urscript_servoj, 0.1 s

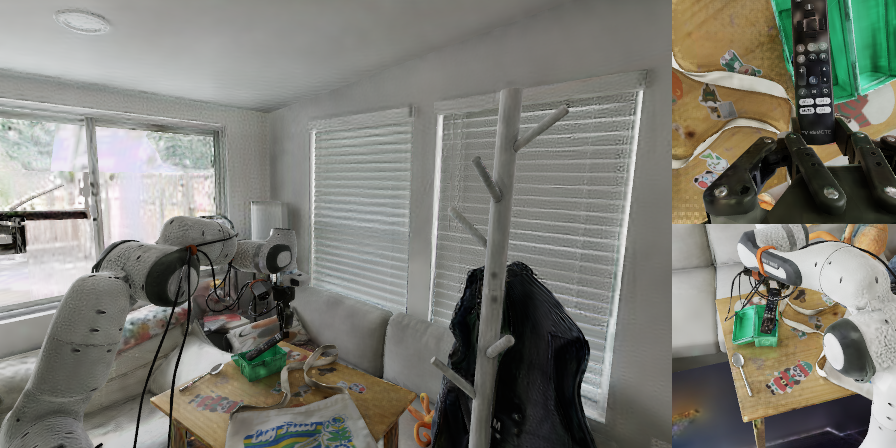R joints 3 20 16 -90 -7 109 43, 636 182 129, 1 -1 -100, 39 92 0, 37. Camera -56 -727 635, 71 69 -12, 70 -71 2
servoj([0.0493, 0.3453, 0.2789, -1.5636, -0.1200, 1.9068, 0.7555])
rq_move(146)

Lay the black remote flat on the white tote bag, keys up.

servoj([-0.0262, 0.3078, 0.2638, -1.5140, -0.0402, 1.7446, 0.6256])
rq_move(255)
